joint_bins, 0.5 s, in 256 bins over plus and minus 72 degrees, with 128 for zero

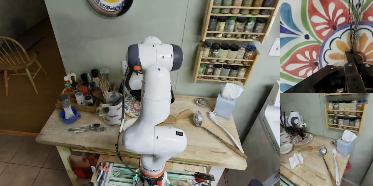R joints 5 18 7 -132 -5 151 22, 514 112 21, 0 0 -100, 12 99 0, 4. Camera -499 -13 979, 76 11 -64, 14 -99 0

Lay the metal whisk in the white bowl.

128 125 129 128 129 125 127 0
